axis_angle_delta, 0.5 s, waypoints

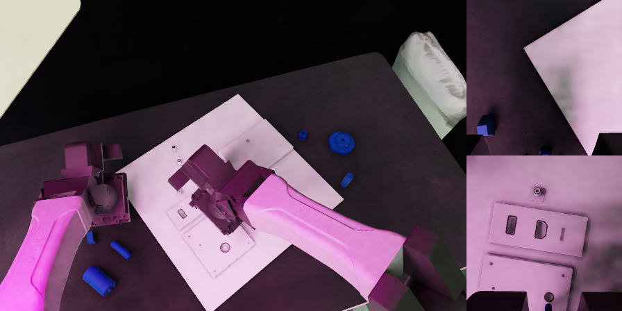R 352 -52 53, 29 15 -94, 49 -87 1, 9. L 444 172 20, 34 -6 -94, -18 -98 -1, 31. Camera 144 8 757, 45 -15 -88, -31 -95 0

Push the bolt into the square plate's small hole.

right position: 0.5 0.3 -0.1; rotation: 0.84 -0.54 0.00 0.8; gripper: 0.0
left position: 0.0 0.0 0.0; gripper: 3.1
